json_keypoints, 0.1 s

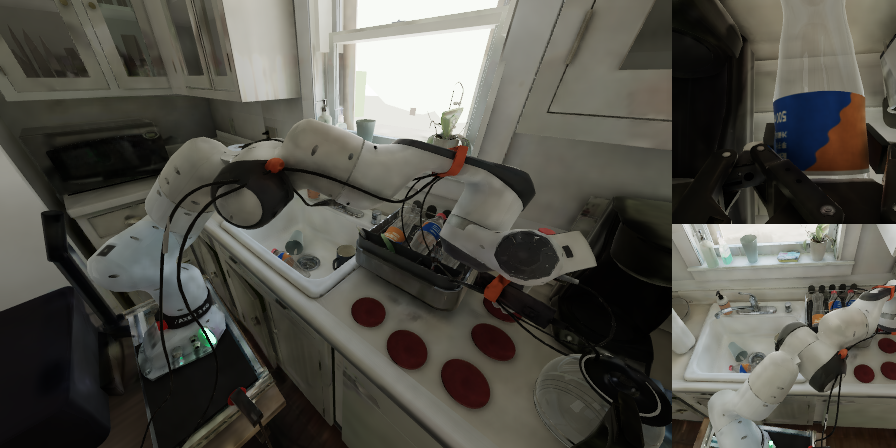R 651 -602 165, 84 -4 -53, 6 100 2, 66. Camera 0 -594 563, 58 61 -54, 73 -69 0
{"arm": {"points": [549.4, -597.6, 229.5, 648.2, -645.0, 164.6, 653.2, -559.6, 166.2]}}

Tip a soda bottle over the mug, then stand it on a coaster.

{"arm": {"points": [548.3, -596.3, 225.8, 647.8, -626.7, 160.7, 650.8, -575.2, 161.6]}}
